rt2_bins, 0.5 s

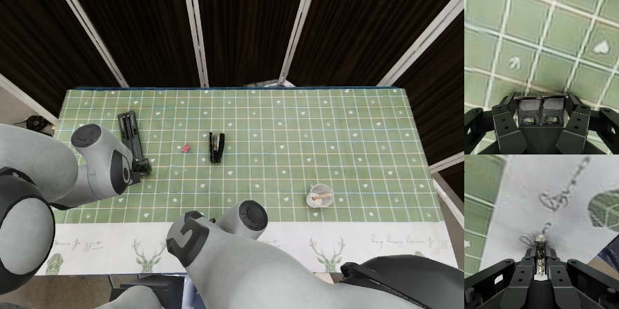R 199 41 23, -16 33 -93, -89 -45 0, 9. L 417 324 14, 0 0 -100, -34 94 0, 60. Camera 177 -26 860, 36 2 -93, 4 -100 0

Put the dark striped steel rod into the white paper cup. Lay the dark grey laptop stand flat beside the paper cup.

0 153 96 169 90 127 102 255 128 128 166 128 128 128 194
